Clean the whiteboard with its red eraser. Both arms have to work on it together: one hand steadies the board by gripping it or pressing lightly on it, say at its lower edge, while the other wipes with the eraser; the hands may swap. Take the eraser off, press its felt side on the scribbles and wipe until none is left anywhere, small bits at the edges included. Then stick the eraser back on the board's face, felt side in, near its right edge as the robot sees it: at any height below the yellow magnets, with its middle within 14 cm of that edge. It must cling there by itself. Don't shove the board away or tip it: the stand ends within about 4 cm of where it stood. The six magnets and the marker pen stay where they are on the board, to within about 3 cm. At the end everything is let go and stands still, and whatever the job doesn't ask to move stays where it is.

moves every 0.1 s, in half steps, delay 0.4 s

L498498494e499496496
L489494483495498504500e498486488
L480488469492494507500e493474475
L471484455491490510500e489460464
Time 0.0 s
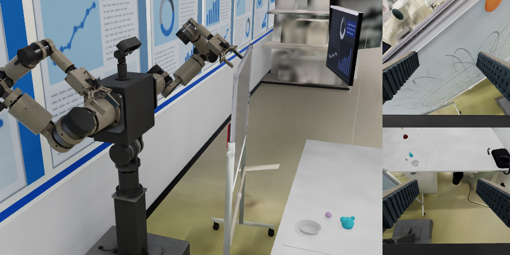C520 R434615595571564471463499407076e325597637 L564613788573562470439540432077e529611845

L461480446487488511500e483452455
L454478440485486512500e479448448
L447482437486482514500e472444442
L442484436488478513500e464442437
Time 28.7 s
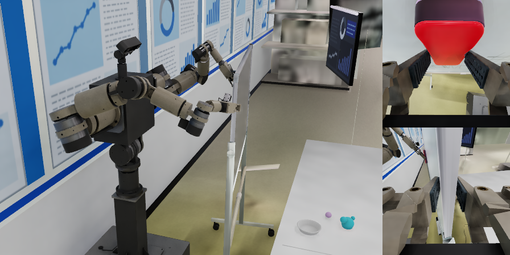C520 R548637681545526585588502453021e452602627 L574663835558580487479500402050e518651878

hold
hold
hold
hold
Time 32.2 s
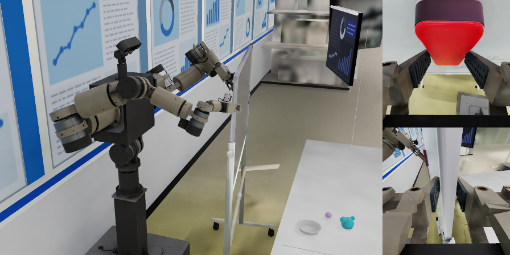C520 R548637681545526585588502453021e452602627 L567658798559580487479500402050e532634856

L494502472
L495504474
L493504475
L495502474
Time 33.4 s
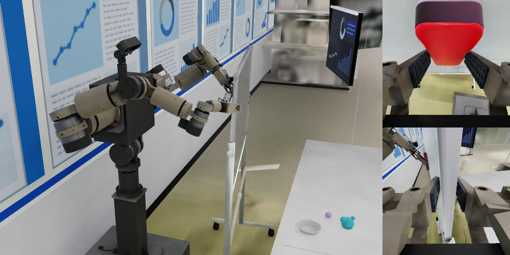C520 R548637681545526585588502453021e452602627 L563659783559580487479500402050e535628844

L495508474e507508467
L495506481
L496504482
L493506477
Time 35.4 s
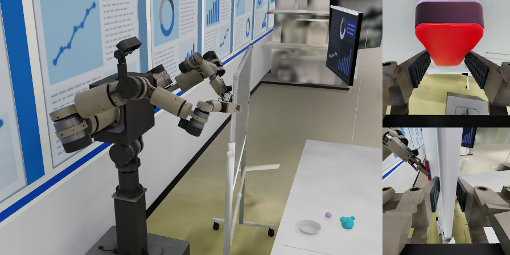C520 R548637681545526585588502453021e452602627 L558665756559580487479500402050e537627817

L493504481
L493502477
L495504474
L495504474
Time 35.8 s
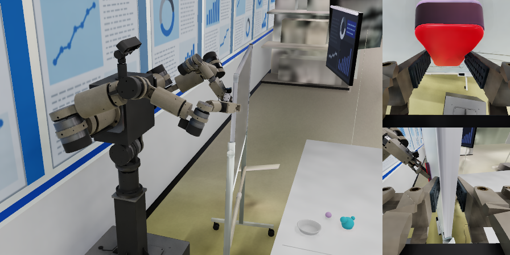C520 R548637681545526585588502453021e452602627 L557666751559580487479500402050e537628812

L495502474
L495502474
L495504474e493512469
L495504474e492514467
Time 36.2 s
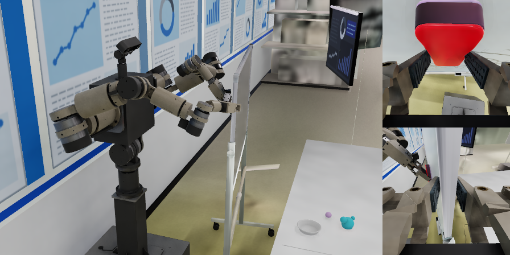C520 R548637681545526585588502453021e452602627 L555667746559580487479500402050e536628807

L493504481
L496502482
L495504476
L495504474
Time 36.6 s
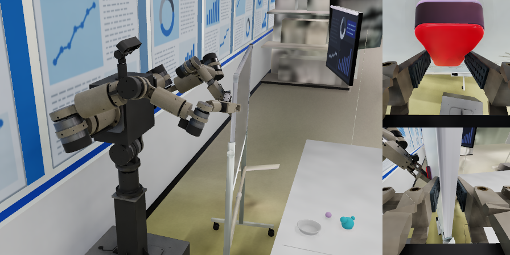C520 R548637681545526585588502453021e452602627 L554667740559580487479500402050e534628801

L495504474
L494502472e490514467
L494502472e487518466
L492506473
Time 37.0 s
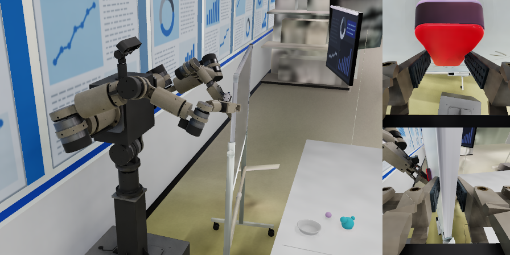C520 R548637681545526585588502453021e452602627 L553668735559580487479500402050e533629797

L493504475
L496502482
L497502482
L495504476e488516473
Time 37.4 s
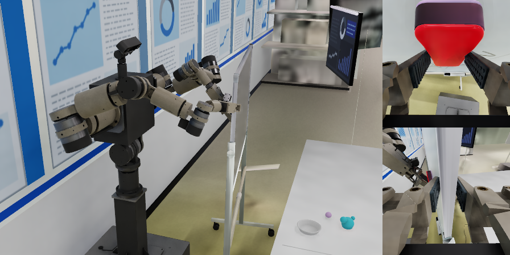C520 R548637681545526585588502453021e452602627 L552668730559580487479500402050e531630791

L495504474e486520469
L492506473
L493506475
L495504474
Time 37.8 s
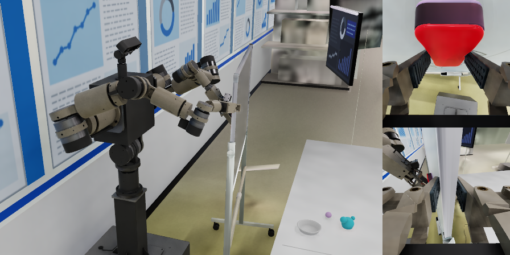C520 R548637681545526585588502453021e452602627 L551669724559580487479500402050e528630787

L495504474
L495504474e483516472
L496502482e485520476
L494510483
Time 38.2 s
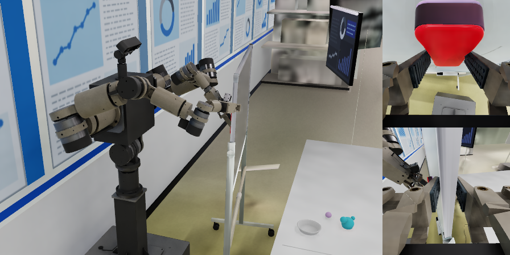C520 R548637681545526585588502453021e452602627 L550670719558580487479500402050e525632781

L494514479
L496514478
L496514478
L494514479e483522477
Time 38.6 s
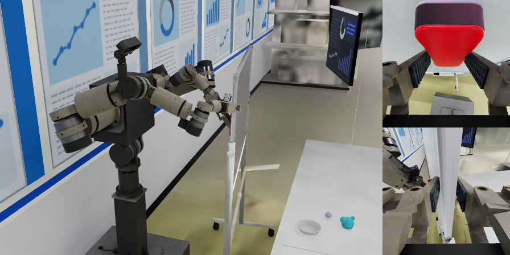C520 R548637681545526585588502453021e452602627 L549670714559580487479500402050e522634776

L494514479e480526475
L493516477
L493514477
L496508484
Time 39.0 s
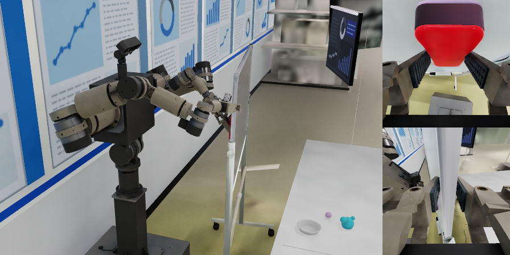C520 R548637681545526585588502453021e452602627 L548673709559580487479500402050e520635773

L499514498
L501524508e500538500
L502528510e500544500
L498530507
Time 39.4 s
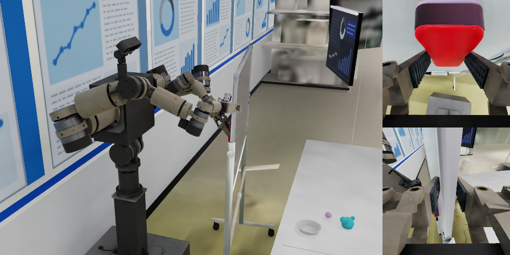C520 R548637681545526585588502453021e452602627 L546676704558580487479500402050e516639769

L501526508
L501526508
L501528508
L501528508e499536503
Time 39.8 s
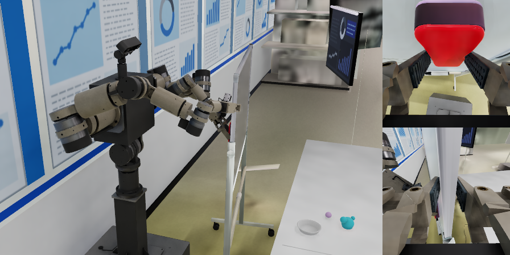C520 R548637681545526585588502453021e452602627 L547681705559580487479500402050e516645769

L502518506e496532500
L500510513
L505504524
L505504526
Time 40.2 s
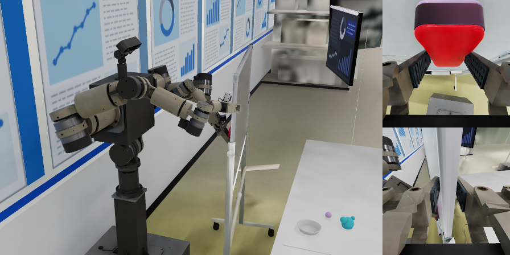C520 R548637681545526585588502453021e452602627 L547687707559580487479500402050e518649771

L505504526
L507504525
L505504526
L505504526
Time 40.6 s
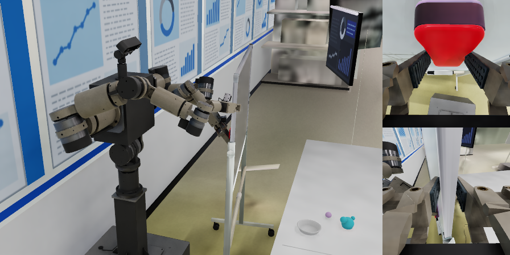C520 R548637681545526585588502453021e452602627 L548689711559580487479500402050e519654773

L507506525
L504504518e503518509
L503502518e501516508
L505502524
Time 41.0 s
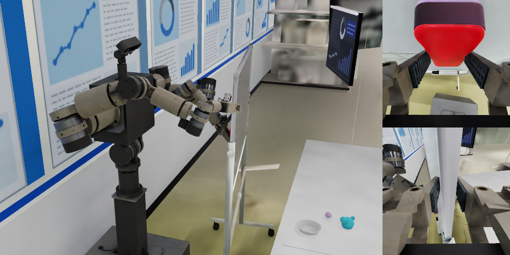C520 R548637681545526585588502453021e452602627 L549689716559580487479500402050e522657777

L507500525
L505500526
L506500528
L506502528
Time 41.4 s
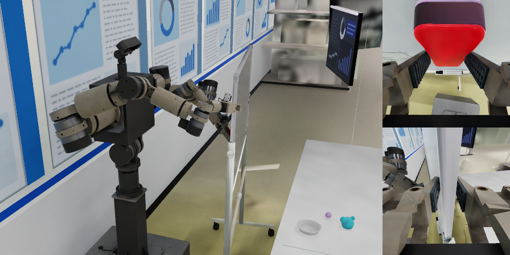C520 R548637681545526585588502453021e452602627 L550690721559580487479500402050e523660780

L505502526
L505500526
L504500518
L504502518e514492520
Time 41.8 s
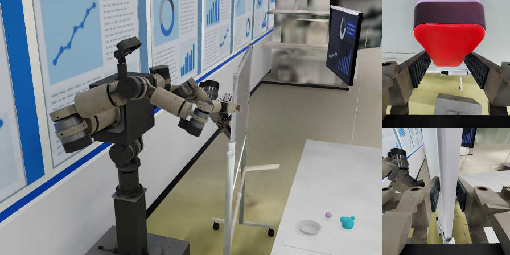C520 R548637681545526585588502453021e452602627 L551690727559580487479500402050e525662784

L505502524e516492526
L508498527
L506500528
L505500526
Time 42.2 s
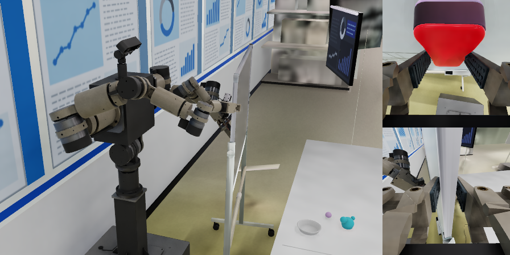C520 R548637681545526585588502453021e452602627 L552690732558580487479500402050e527663787

L505500526
L505502526e516490530
L507502525e517486534
L507498519
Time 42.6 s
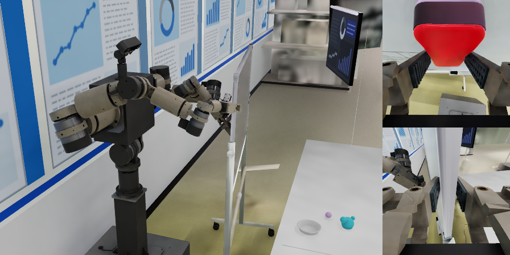C520 R548637681545526585588502453021e452602627 L554690738559580487479500402050e530663793

L504498518
L505498526
L506500528
L505500526e514486533
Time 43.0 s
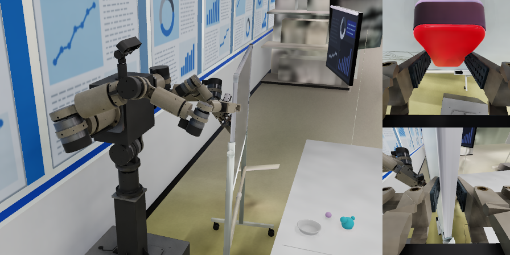C520 R548637681545526585588502453021e452602627 L555690743559580487479500402050e532662798

L505500526e515480535
L508496527
L507498525
L508500527
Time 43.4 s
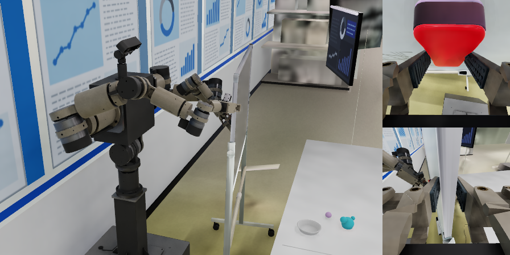C520 R548637681545526585588502453021e452602627 L556689748558580487479500402050e533662803

L504500518e508486527
L503500518e509482529
L508496527
L507496525
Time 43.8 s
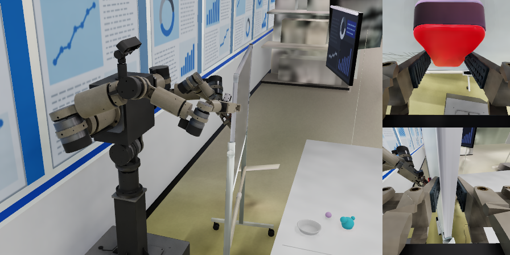C520 R548637681545526585588502453021e452602627 L557689754559580487479500402050e536660809

L505498526
L505498526
L506498528e505484537
L506498528e506480538
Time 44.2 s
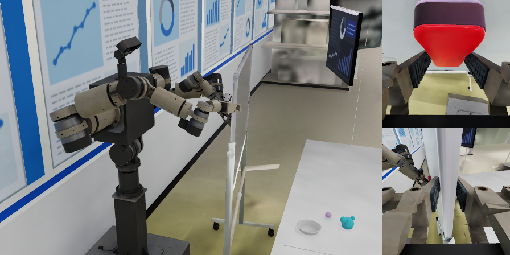C520 R548637681545526585588502453021e452602627 L558689759559580487479500402050e537659815

L508494527
L504498518
L504498518
L505496524
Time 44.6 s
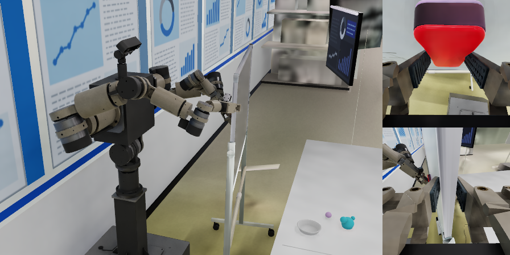C520 R548637681545526585588502453021e452602627 L559688765558580487479500402050e538658821

L505496526e500490534
L505496526e501488536
L508494527
L508496527
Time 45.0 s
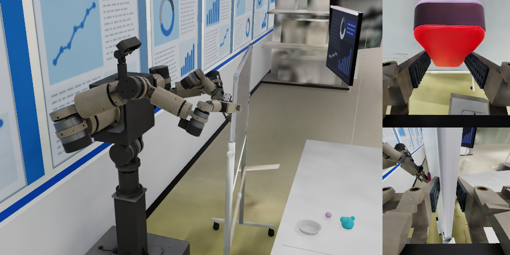C520 R548637681545526585588502453021e452602627 L561687769559580487479500402050e538657827

L506496528
L505498526
L504500516
L503498518
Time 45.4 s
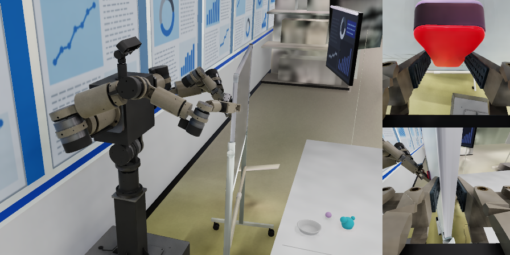C520 R548637681545526585588502453021e452602627 L562686775559580487479500402050e537656833

L505498524
L505500524
L505498526
L505498526
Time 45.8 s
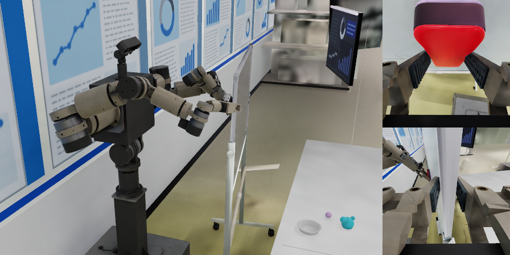C520 R548637681545526585588502453021e452602627 L563686780559580487479500402050e536660836

L505496526
L505496526
L506498528
L503500518
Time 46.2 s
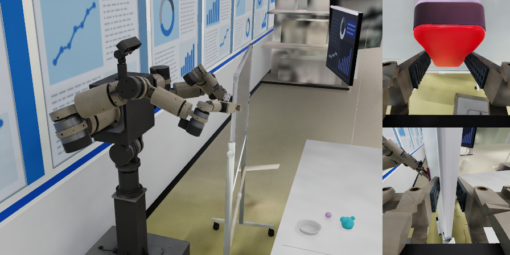C520 R548637681545526585588502453021e452602627 L564685786559580487479500402050e535663839

L503500518
L505498524
L505498526
L507498525
